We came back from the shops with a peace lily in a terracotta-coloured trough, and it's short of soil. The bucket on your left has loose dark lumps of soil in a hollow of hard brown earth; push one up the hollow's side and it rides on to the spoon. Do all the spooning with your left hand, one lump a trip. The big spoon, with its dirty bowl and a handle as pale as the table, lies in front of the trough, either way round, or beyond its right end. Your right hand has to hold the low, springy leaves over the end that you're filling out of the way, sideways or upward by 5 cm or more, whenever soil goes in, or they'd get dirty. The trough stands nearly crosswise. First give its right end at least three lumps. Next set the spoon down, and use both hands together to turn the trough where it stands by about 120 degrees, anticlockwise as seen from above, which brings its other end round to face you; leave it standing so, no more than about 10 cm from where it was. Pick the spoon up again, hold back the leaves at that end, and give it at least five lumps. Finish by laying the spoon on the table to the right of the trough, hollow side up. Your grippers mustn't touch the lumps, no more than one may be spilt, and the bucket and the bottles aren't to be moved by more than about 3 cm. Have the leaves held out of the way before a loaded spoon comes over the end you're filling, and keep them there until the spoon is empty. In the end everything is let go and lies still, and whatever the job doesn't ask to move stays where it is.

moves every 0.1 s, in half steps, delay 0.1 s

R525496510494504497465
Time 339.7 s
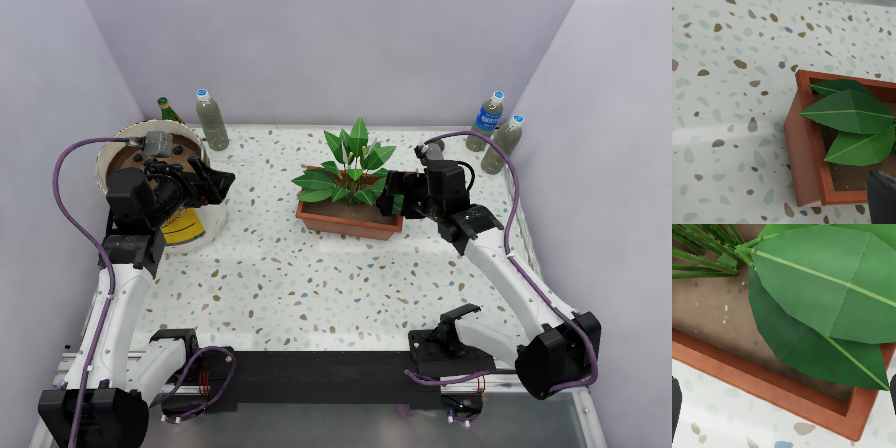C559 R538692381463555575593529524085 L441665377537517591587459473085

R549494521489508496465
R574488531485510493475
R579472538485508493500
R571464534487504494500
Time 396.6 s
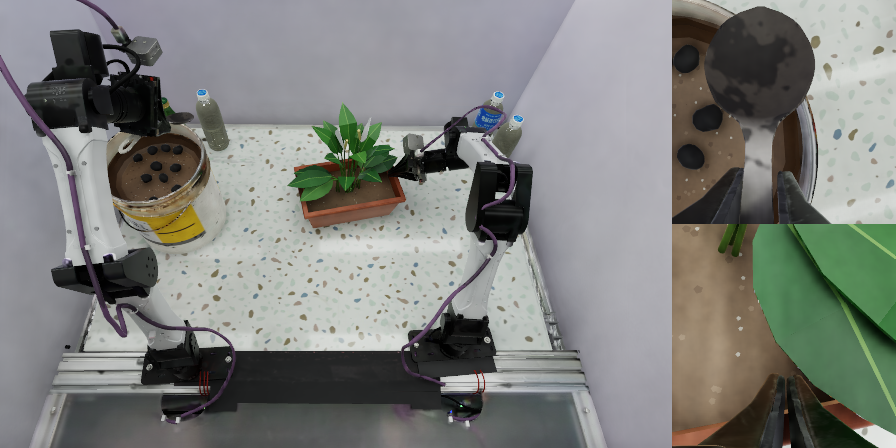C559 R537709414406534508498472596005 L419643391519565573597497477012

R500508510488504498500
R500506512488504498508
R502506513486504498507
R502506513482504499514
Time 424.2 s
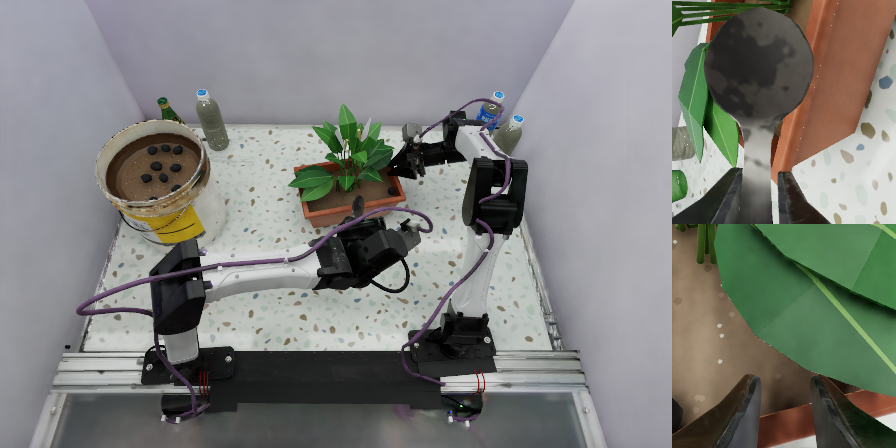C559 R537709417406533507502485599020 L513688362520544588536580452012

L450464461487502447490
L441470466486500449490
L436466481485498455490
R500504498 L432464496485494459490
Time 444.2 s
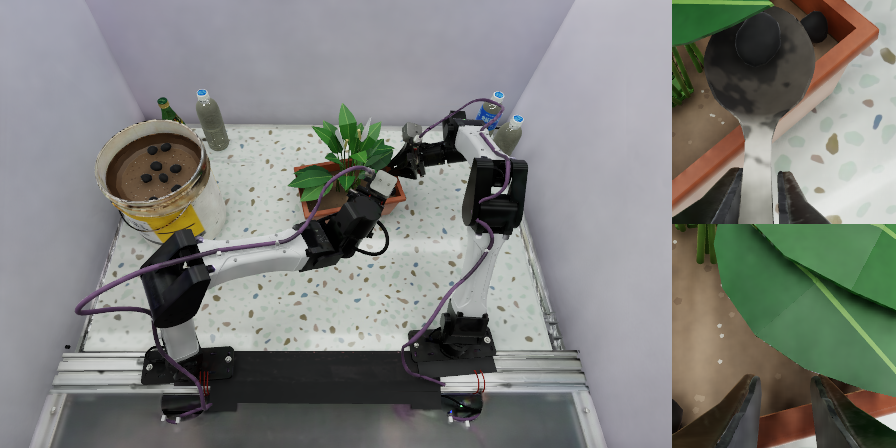C559 R537709417406533507502485599020 L524691378536535587589515457012

L485538540496484548490
R500504498 L480540531495488552490
L483534530497490552490
L482526523499492544490
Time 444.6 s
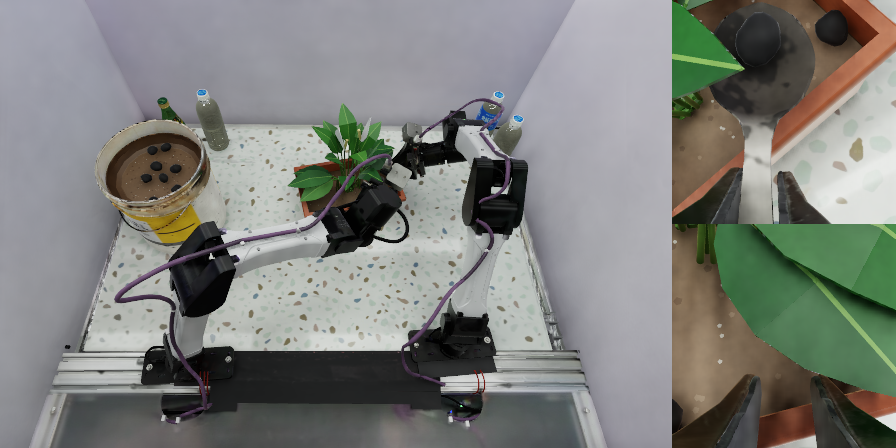C559 R537709417406533507502485599020 L527695383528542586588526459012

R500504498 L477526518499494544490
R500504498 L475524518500494547490
R500504498 L480522521502496547490
R500504498 L480524521502496547490
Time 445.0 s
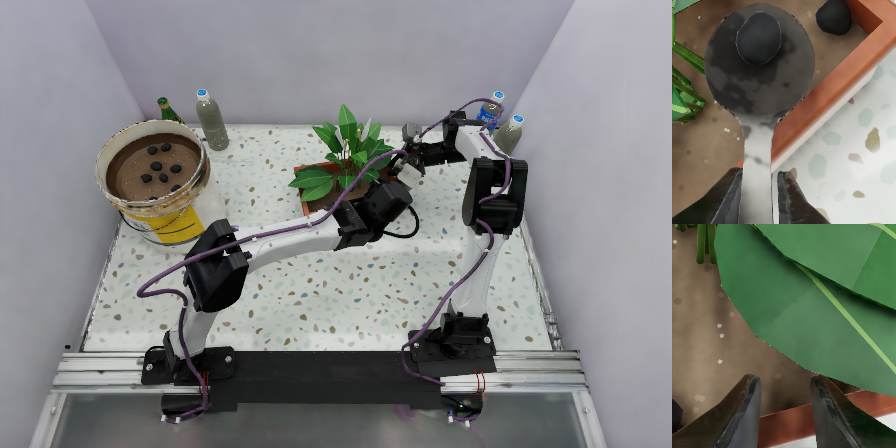C559 R537709417406533507502485599020 L528697385524548585583535457012

R500504498 L475522516505500556490
L471516513508504562490
L470508511513510569490
R500504498 L472504507514512571490
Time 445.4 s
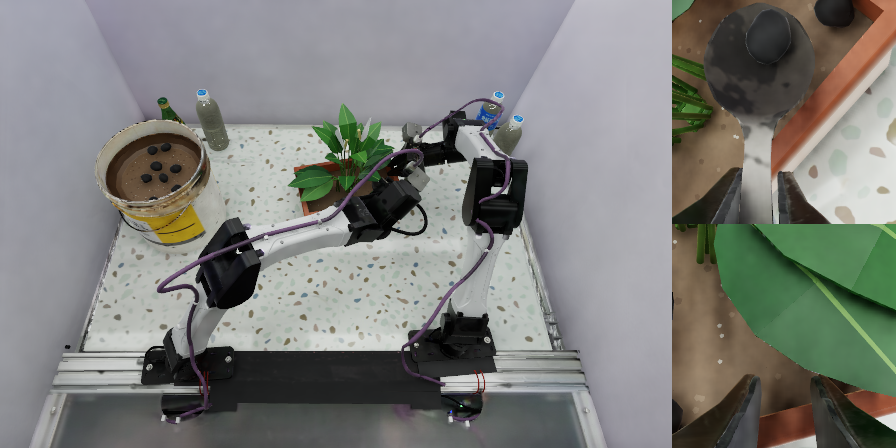C559 R537709417406533507502485599020 L529699387520551584574548453012

L475504504516514574490
L477502504515514576490
L477502502515514576490
L480500501515516576490
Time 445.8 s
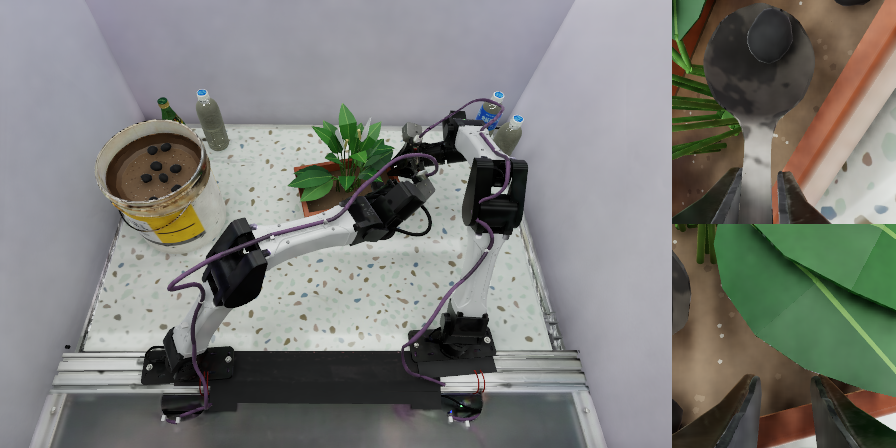C559 R537709417406533507502485599020 L528699388516552584556566449012

L480500501515516576490
L477498502515516576490
R500504498 L479496503517514576490
L480496501517514576490
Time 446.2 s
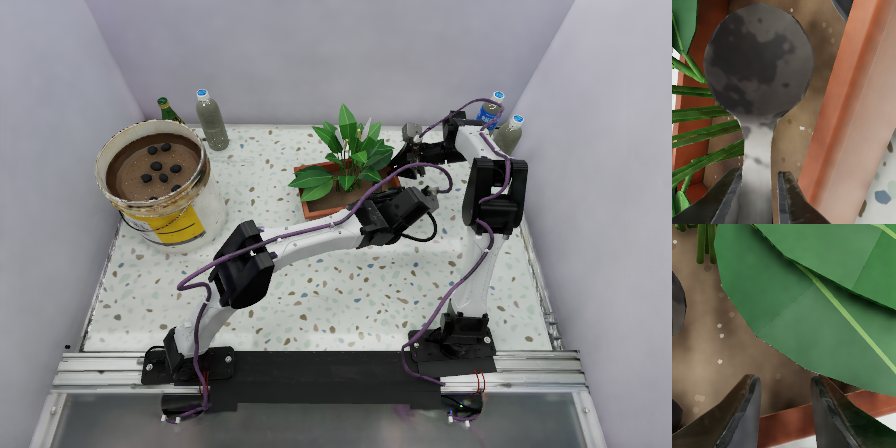C559 R537709417406533507502485599020 L528700388513552585532579447012

L482496501518514574490
L482496501516514572490
R500504498 L482496501515508557490
R500504498 L482496501513500543490
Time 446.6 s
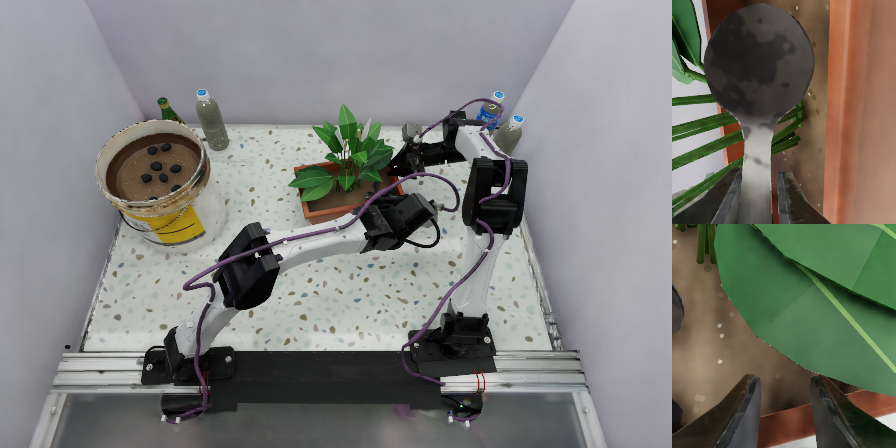C559 R537709417406533507502485599020 L528699388510551586507586449012

L484500501511496532490
R500504498 L484502499510494526490
R500504498 L486504498508494524490
L486502498508494522490
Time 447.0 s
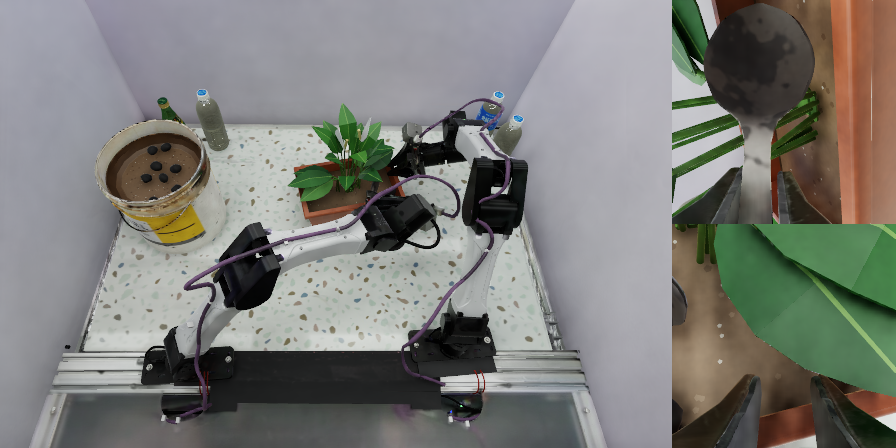C559 R537709417406533507502485599020 L527699388508550586499587450012

L486502498509494520490
R500504498 L486496500508494515490
R500504498 L486490502507494509490
L489488502505494505490
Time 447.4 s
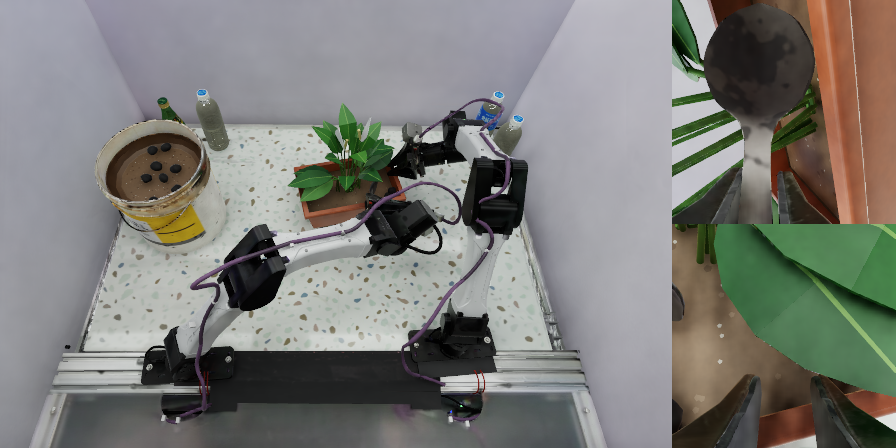C559 R537709417406533507502485599020 L527701388504548587492587452012

R500504498 L493490503
R500504498 L496496501
R500504498
R500504498 L500506500
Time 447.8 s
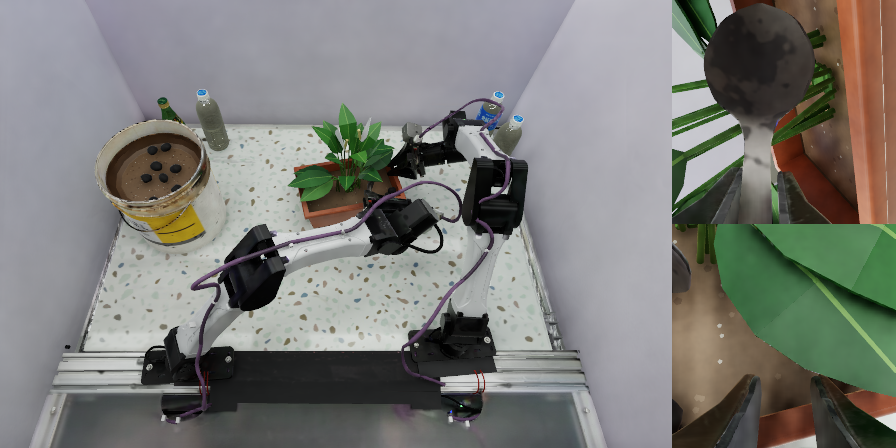C559 R537709417406533507502485599020 L526698388501546589492588454012

L500506500
L500506500
R500504498 L500506498
L502506498
L502506498
L500506500
R500504498 L500506500
R500504498 L500506498
L502506498
L502506498
R500504498 L500506500
R500504498 L491490484498496486490
L481476470501490472490
R500504498 L470462452501486456490
L468428440504486442490
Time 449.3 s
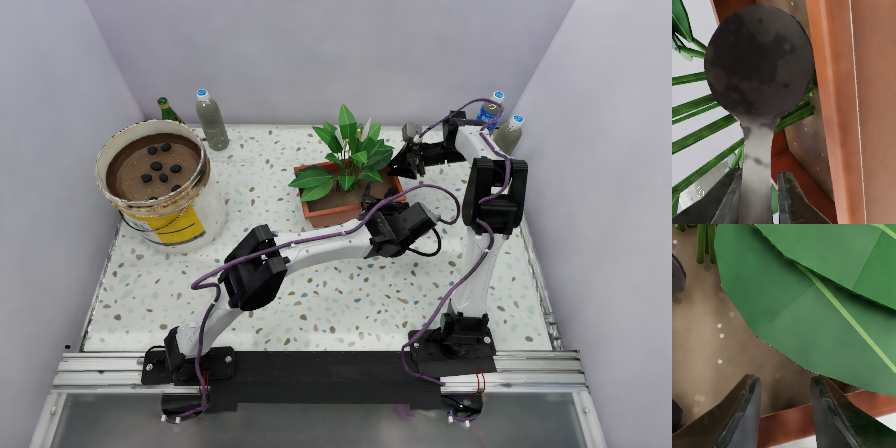C559 R537709417406533507502485599020 L524702386499548588494588452012

L468400426506488430490
L476398413505494426490
L489422433504496440490
L488442437502500443490
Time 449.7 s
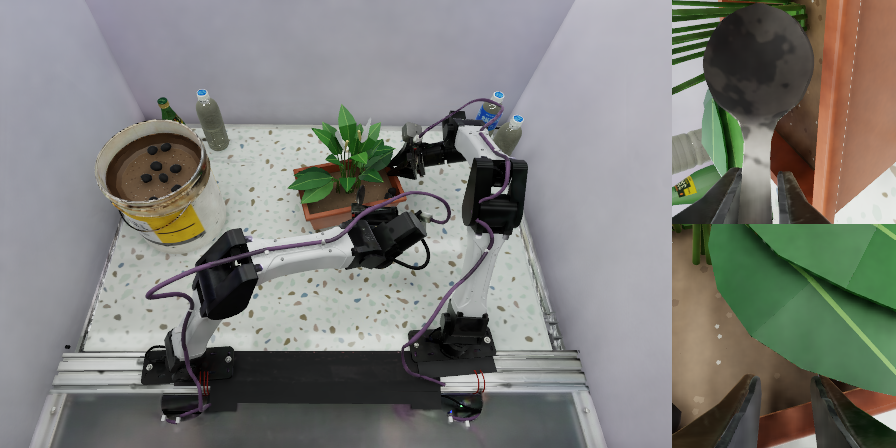C559 R537709417406533507502486599020 L518694375505547588516587453012

L489460435497504445490
L482472436496504453490
L477454433497504447490
L482438430499504437490
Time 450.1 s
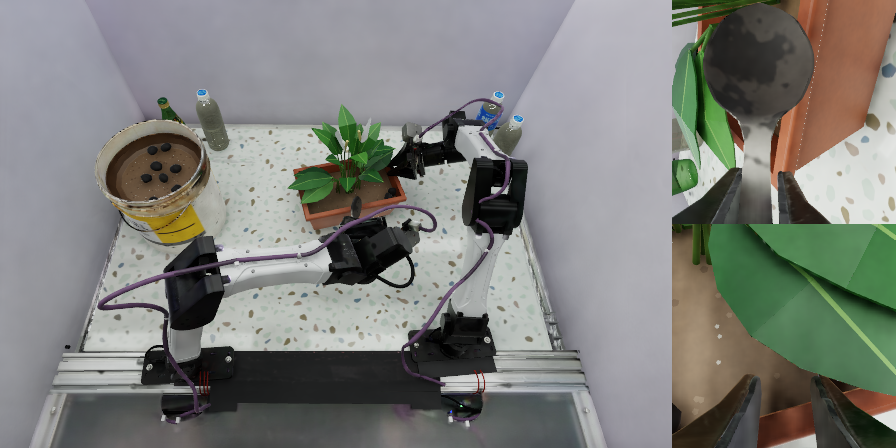C559 R537709417406533507502486599020 L513693366513547587529582451012

L478446441498502443490
L463440455495496444490
R502504500 L453438468495490444490
L452448474494488450490
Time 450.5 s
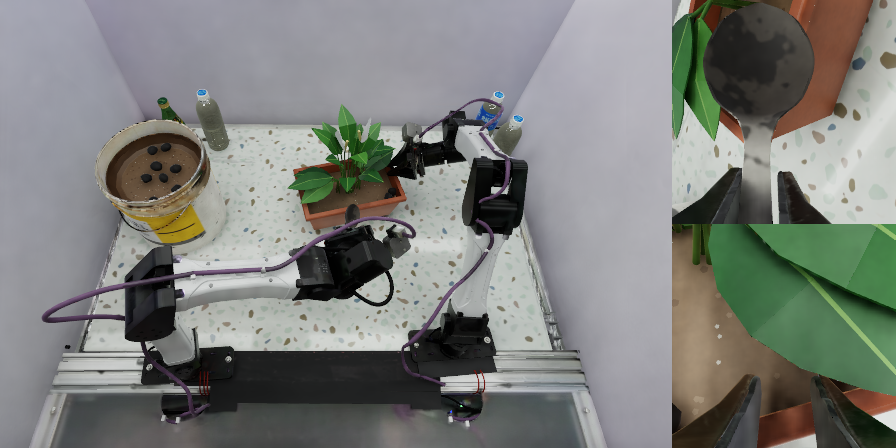C559 R537709417406533507502486599020 L508687357523544587545574450012

L437446487493482456490
L431444500492478462490
L423452509491476468490
L412454517491472472490
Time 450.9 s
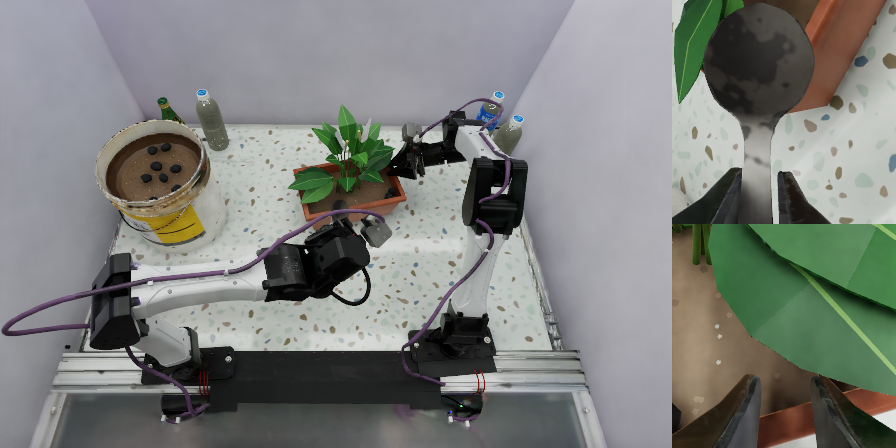C559 R537709417406533507502486599020 L500680355524541588562563453012

L410452519491472472490
L414452518492472474490
L416444518493472472490
L418438518493474470490
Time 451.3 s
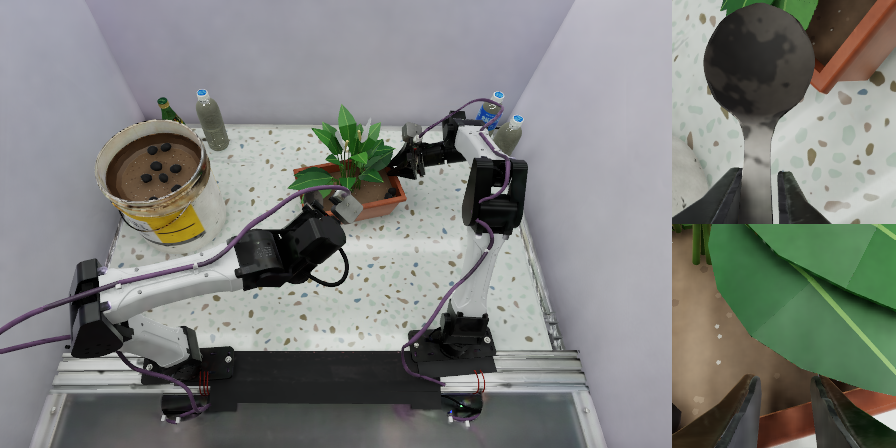C559 R537709417406533507502486599020 L487676358515543589574555461012

L420432519493474470490
L418430518493474468490
L418432516493474470490
L420438515493476470490
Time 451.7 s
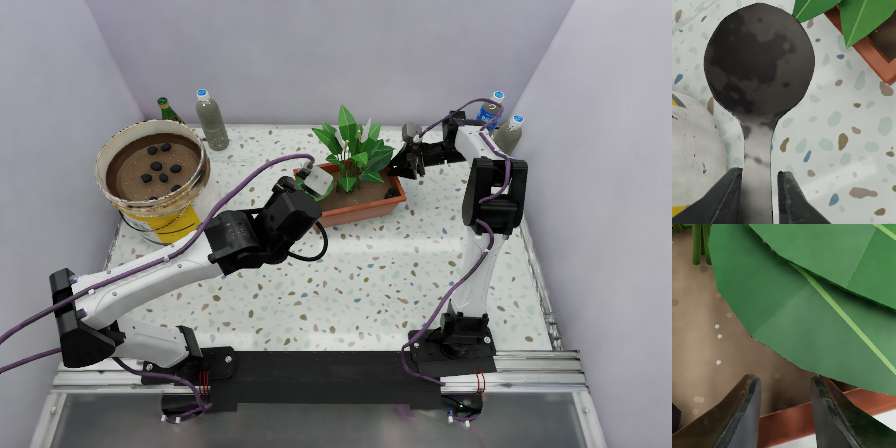C559 R537709417406533507502486599020 L474669363506545589584546471012

L418442516493476472490
L416446516492476474490
L420448517492476474490
L420452519492476474490
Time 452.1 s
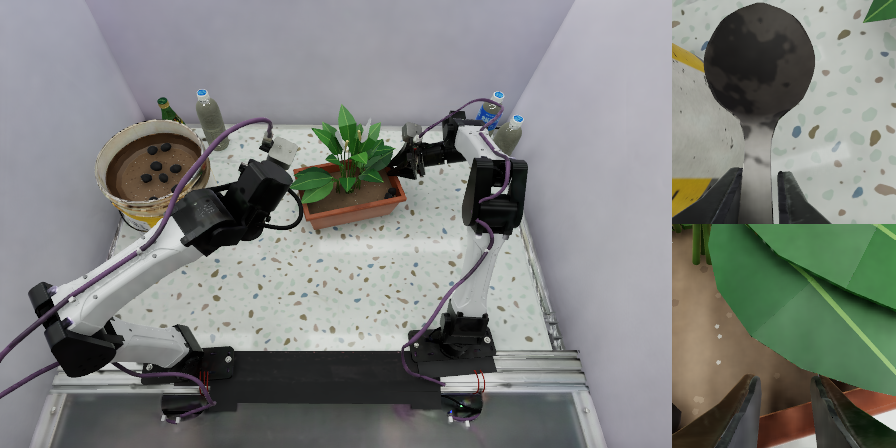C559 R537709417406533507502486599020 L461662367496549587591537483012

L419456521492478476490
L423460523492478476490
L427468526489478480490
L432476531487480482490
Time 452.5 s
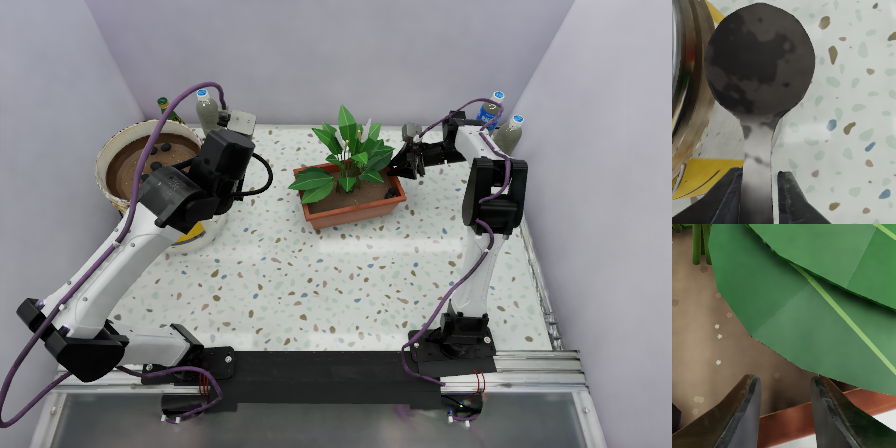C559 R537709417406533507502486599020 L447657371487553584596529497012

L435486534487482484490
L433492535486482485490
L433492535486482485490
L435490538488482486490
